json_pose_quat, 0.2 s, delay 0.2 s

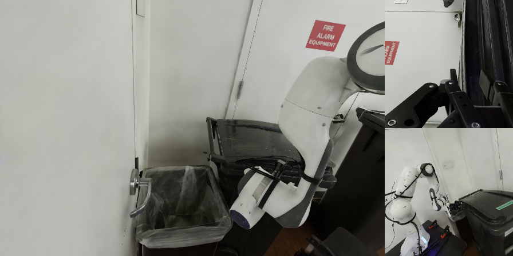R 432 -208 140, 25 -97 6, 4 -5 -100, 35. Camera 149 480 591, 72 -52 -46, -53 -84 12
{"arm": {"position": [0.432, -0.208, 0.140], "rotation": [0.100, -0.079, 0.680, -0.722], "gripper": 0.035}}

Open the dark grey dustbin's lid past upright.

{"arm": {"position": [0.441, -0.203, 0.129], "rotation": [0.104, -0.094, 0.674, -0.725]}}
